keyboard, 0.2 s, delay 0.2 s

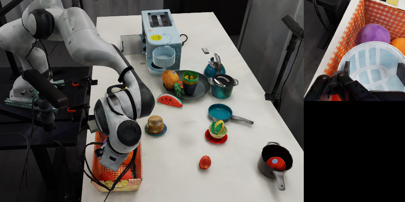R -147 855 734, -25 82 52, 90 1 43, 77. Camera 962, 0 64 77, 100 0 0

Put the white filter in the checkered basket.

> f6 w1 z11
